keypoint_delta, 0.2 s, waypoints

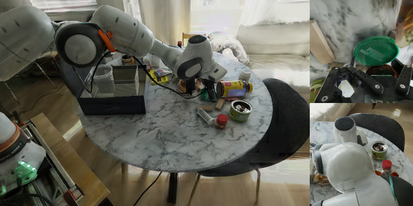R 272 562 653, 36 92 12, 14 -18 97, 86. Camera 574, -4 68 74, 100 6 0

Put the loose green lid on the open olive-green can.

R500501500503493538492508460
